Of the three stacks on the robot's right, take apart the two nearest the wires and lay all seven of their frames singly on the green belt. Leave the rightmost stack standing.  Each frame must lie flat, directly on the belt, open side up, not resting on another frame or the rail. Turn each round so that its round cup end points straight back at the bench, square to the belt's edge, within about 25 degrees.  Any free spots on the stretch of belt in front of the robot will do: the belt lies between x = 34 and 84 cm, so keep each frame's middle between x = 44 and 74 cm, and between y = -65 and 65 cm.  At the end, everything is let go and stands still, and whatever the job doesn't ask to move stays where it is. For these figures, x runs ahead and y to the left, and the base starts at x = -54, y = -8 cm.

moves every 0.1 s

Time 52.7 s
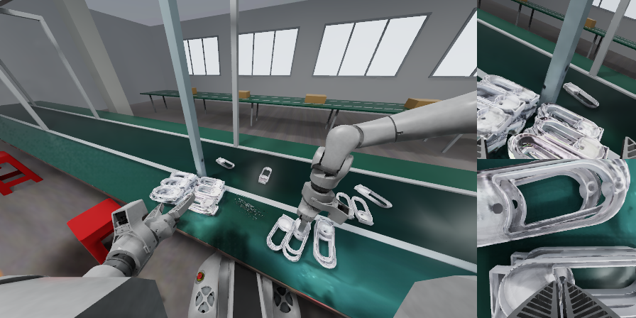C533 R564637325500600500436500423004e622515292 L442601335502535594595470509119e456561171 E500533

R493472502
R494470504
R495470504
R496482502
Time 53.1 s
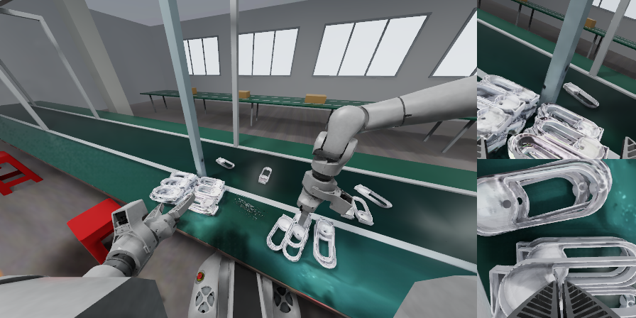C533 R562627326500600500436500423004e621509292 L442601335502535594595470509119e456561171 E500533

R498493501
R499499499
R499499498
R498499498
R498499498
hold
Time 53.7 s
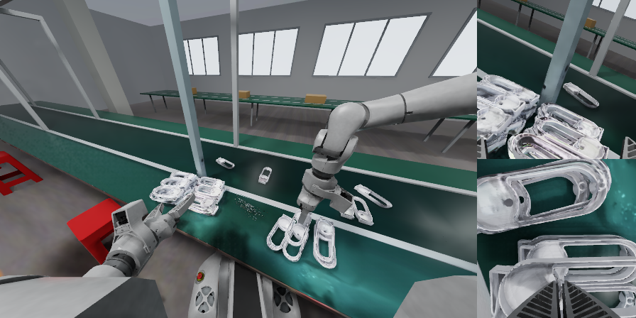C533 R562626326500600500436500423004e621509292 L442601335502535594595470509119e456561171 E500533

hold
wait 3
R503500502500506500496
R506500505500512500496
R511501511501517500496
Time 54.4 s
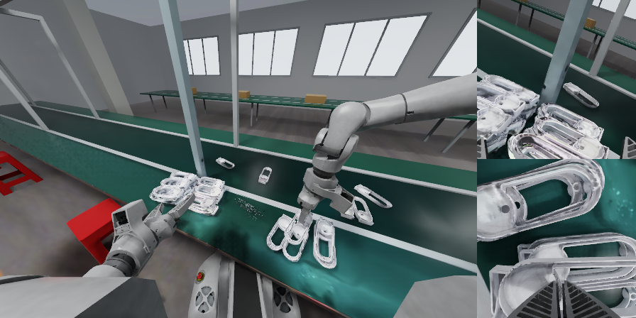C533 R564626327500600499428499431004e622508291 L442601335502535594595470509119e456561171 E500533

R514501515501520500496
R517500517501521500496
R519500518501521500496
R519500519501521500496
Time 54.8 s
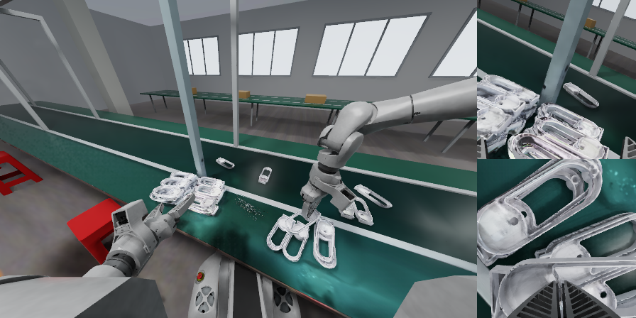C533 R570626332499600499411499455004e624508288 L442601335502535594595470509119e456561171 E500533

R519501518500520499496
R520501518500520499496
R521502518501521499496
R521502517501521500496
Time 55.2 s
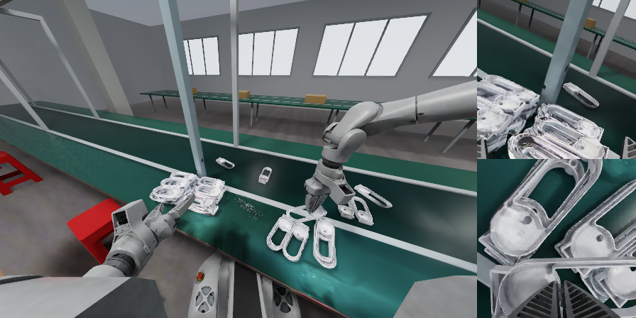C533 R577626339499600499402499482004e625508286 L442601335502535594595470509119e456561171 E500533

R520501517501521500496
R521501516501521499496
R521502516500521499496
R521503516500521499496
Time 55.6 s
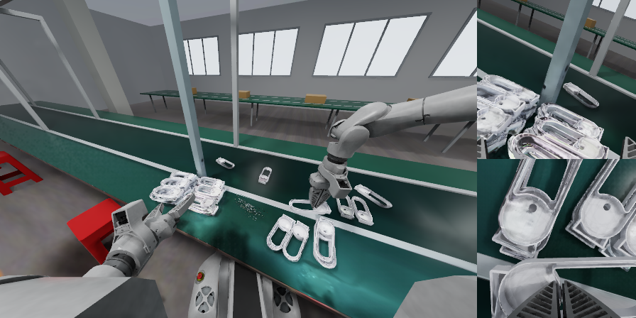C533 R585626345499600500401499512004e626509284 L442601335502535594595470509119e456561171 E500533

R522504515500520499496e504510496
R522504513500520499496e504512495
R521505512500521500496
R521505513500521500496
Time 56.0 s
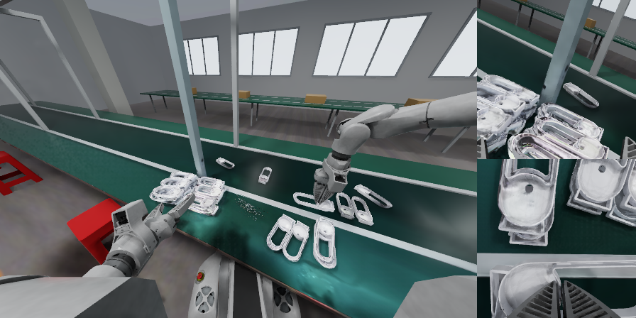C533 R592626351499600500408499540004e627512283 L442601335502535594595470509119e456561171 E500533

R522505513500521499496
R523506511499521499496
R523507510499521499496
R524507511499521499496
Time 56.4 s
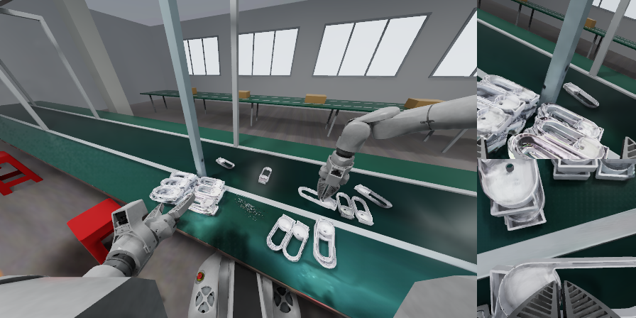C533 R600628357499600500424499565004e627514283 L442601335502535594595470509119e456561171 E500533

R523507511499521499496
R523507511500521499496
R523507510500520499496
R523508509499521499496
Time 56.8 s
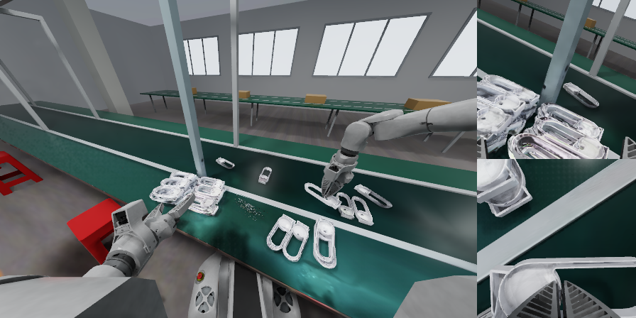C533 R608629362499600501446499584004e626515284 L442601335502535594595470509119e456561171 E500533

R523509508499521499496
R523509508499520499496
R523509507499520499496
R523511507499521499496
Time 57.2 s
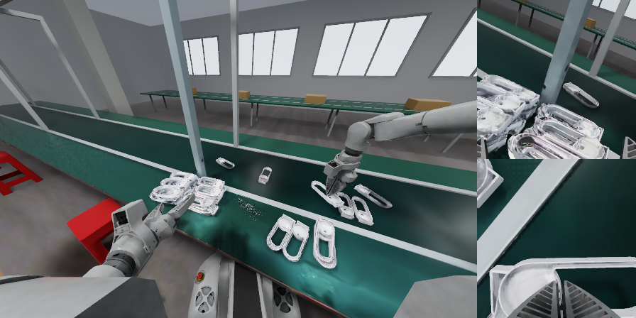C533 R615632366499600501469499595004e626517286 L442601335502535594595470509119e456561171 E500533

R523511507499521499496
R522514506499521499496
R520517505499520499496
R516519503499520499496
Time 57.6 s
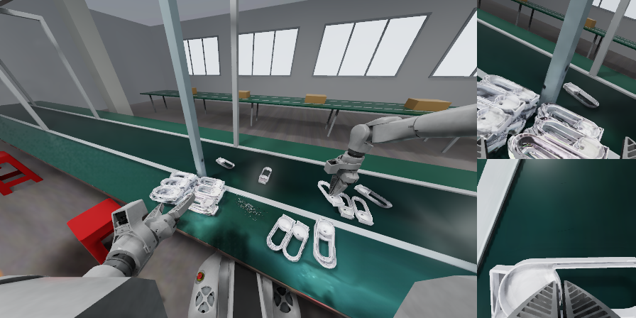C533 R623637370499600501502499600004e624521290 L442601335502535594595470509119e456561171 E500533

R512520501499521499496
R509519499499521499496
R507518497499520499496
R504515497499518499496
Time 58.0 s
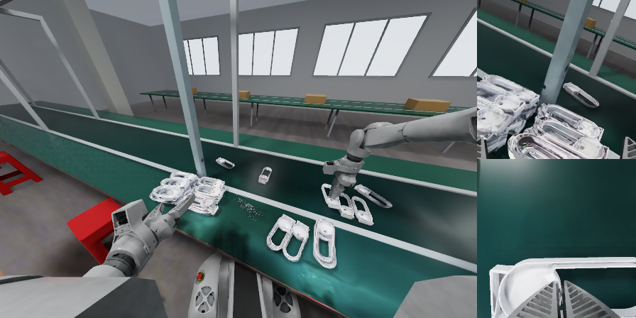C533 R625643371499600501530500595004e622525292 L442601335502535594595470509119e456561171 E500533

R503513497499515499496
R503512497499508499496
R503511496
R502510497
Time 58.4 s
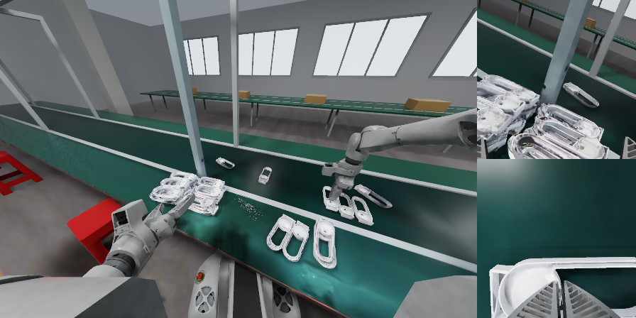C533 R626646371500600500540500592004e621527294 L442601335502535594595470509119e456561171 E500533

R501509498
R501508498
R500507498
R500507498
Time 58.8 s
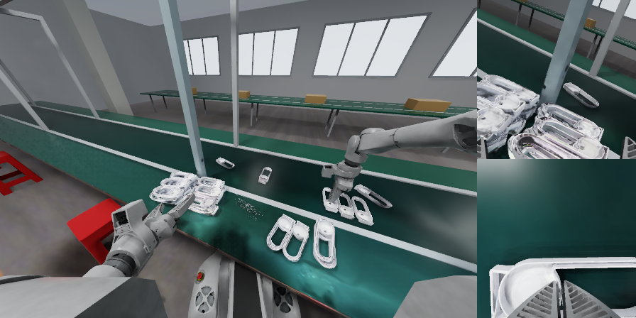C533 R626649371500600500540500592004e620528294 L442601335502535594595470509119e456561171 E500533

R500508499
R500506499
R500503498500500500520
R500502498500500500520
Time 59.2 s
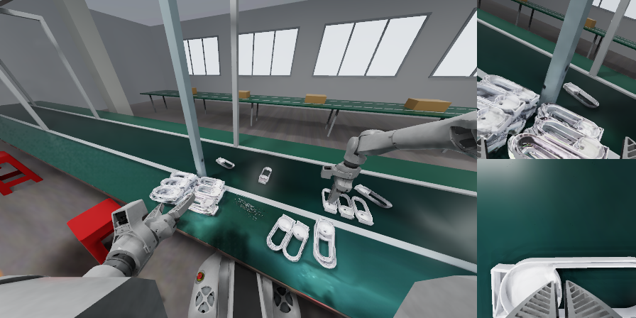C533 R626650371500600500540500592014e620529294 L442601335502535594595470509119e456561171 E500533

R501501498500500500516
hold
hold
hold
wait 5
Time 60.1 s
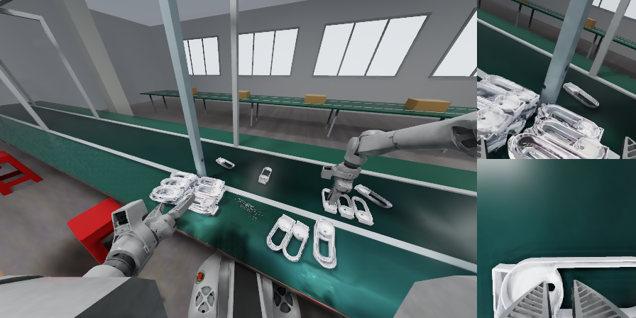C533 R626651370500600500540500592022e620529294 L442601335502535594595470509119e456561171 E500533

R501492500500500500512
R500484500500500500512
R500475500500495500507
R500471500500489500500
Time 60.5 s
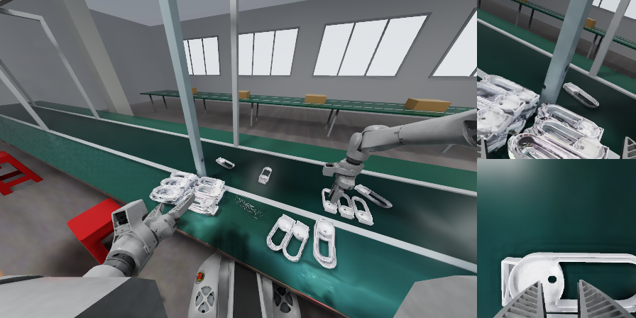C533 R626644370500600500535500594032e622525292 L442601335502535594595470509119e456561171 E500533

R492470500500483500500
R485472499500480500500
R477478498501480501500
R474483496501480501500
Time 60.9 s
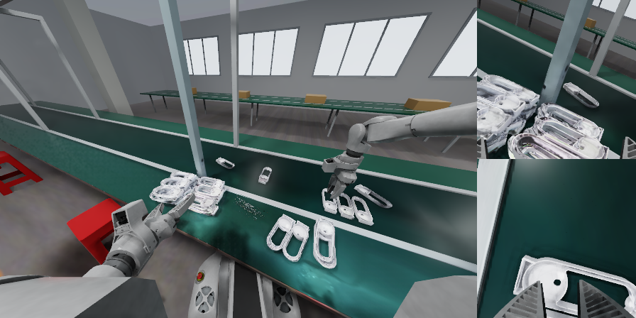C533 R620635369500600500509500600032e624519289 L442601335502535594595470509119e456561171 E500533

R472487494500479500500
R471489494500479500500
R470491493500479500500
R471491493500480500500
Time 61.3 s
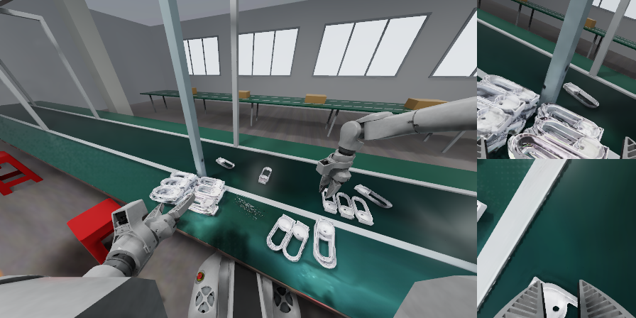C533 R608631366500600500480500598032e624516288 L442601335502535594595470509119e456561171 E500533

R472492492500480500500
R472492491500479500500
R472493490500479500500
R472494490500479500500
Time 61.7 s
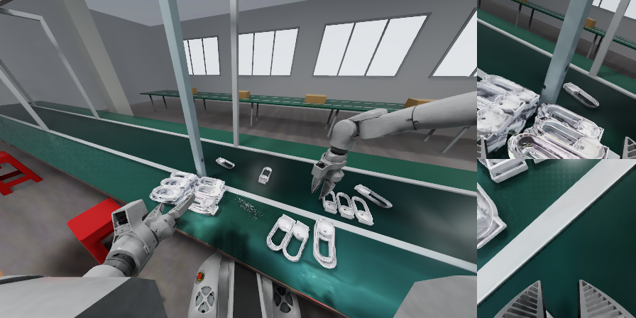C533 R596628363499600500452499588032e624513288 L442601335502535594595470509119e456561171 E500533

R472495489500479499500
R472496489500479499500
R472497488500479500500
R473498488500479500500
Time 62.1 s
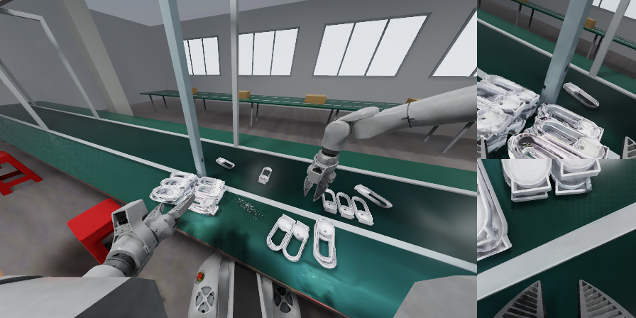C533 R585627358500600500429500570032e623511289 L442601335502535594595470509119e456561171 E500533

R473498487500479500500
R473498486500479500500
R473498486500479500500
R473499486500479500500
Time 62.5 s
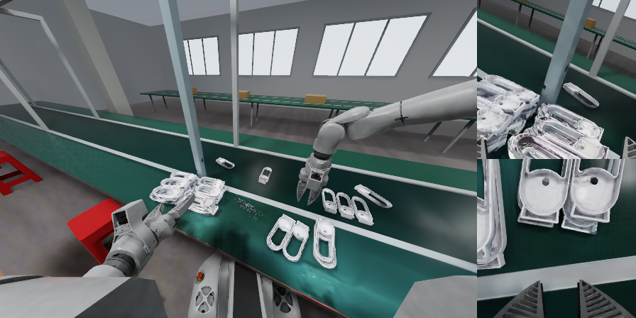C533 R576627352500600499413500550032e622509291 L442601335502535594595470509119e456561171 E500533

R473500486500479500500
R473501485500479500500
R474502483500479500500
R474502483500479500500
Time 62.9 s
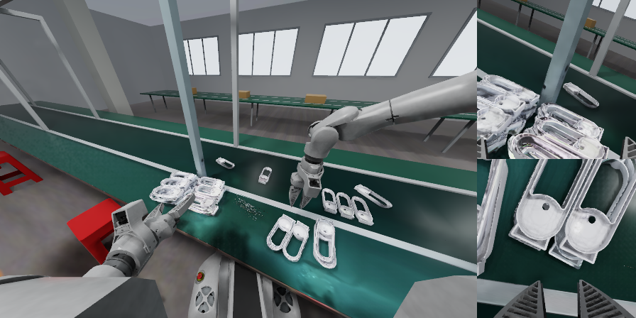C533 R564627346499600500402499519032e619507294 L442601335502535594595470509119e456561171 E500533

R475502484500479500500
R477503485500479499500
R480504487500479499500
R483504488500479500500
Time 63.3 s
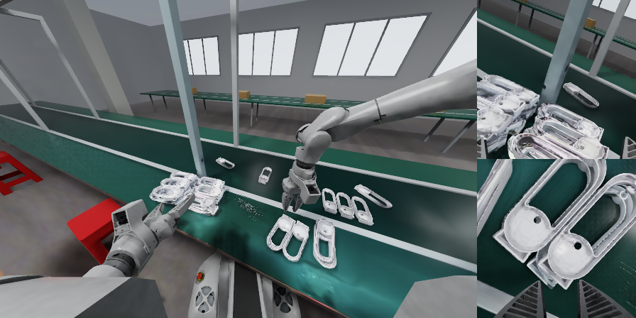C533 R555628341500600500401500490032e615506299 L442601335502535594595470509119e456561171 E500533

R487504490500479500500
R489503492499479500500
R490503493499479500500
R493503494500479499500e494509508
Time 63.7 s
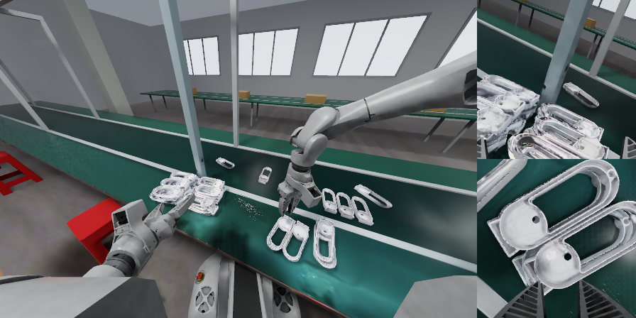C533 R551629338500600500408500461032e612506302 L442601335502535594595470509119e456561171 E500533

R493503494500480499500e495511507
R494505492499482500500
R496504495499488500500
R497502496499488500500
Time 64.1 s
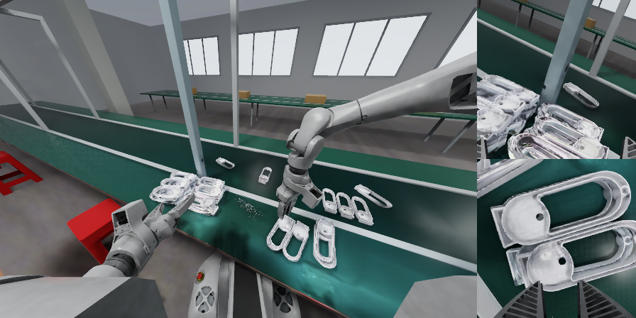C533 R549630336500600500418500443032e610509304 L442601335502535594595470509119e456561171 E500533

R496502498500485500500
R496502497500487500500
R496502496500488500500
R496502497500486499500
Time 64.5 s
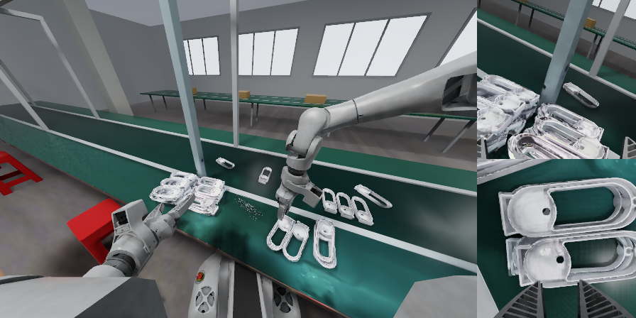C533 R547631336500600500432500427032e609510306 L442601335502535594595470509119e456561171 E500533

R498502497500491499500
R499501498
hold
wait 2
R502508495
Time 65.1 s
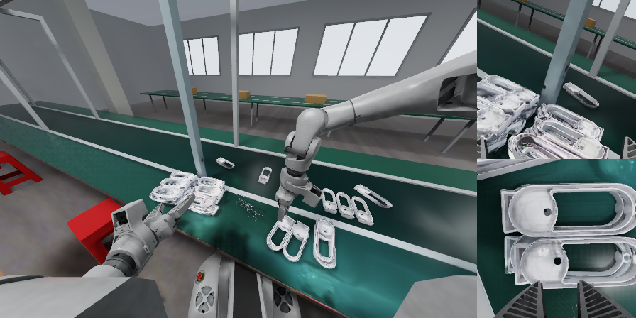C533 R547631335500600500436500423032e608511306 L442601335502535594595470509119e456561171 E500533

R504517489
R504523488
R503525491
R502522494
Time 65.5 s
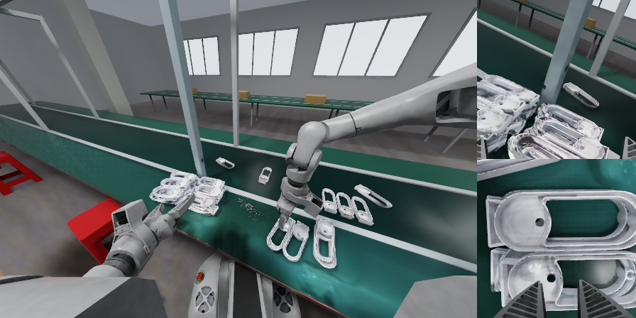C533 R548640331500600500436500423032e610516306 L442601335502535594595470509119e456561171 E500533

R502519496
R501513499500501500488
R501509500500501500488
R501505501500501500482
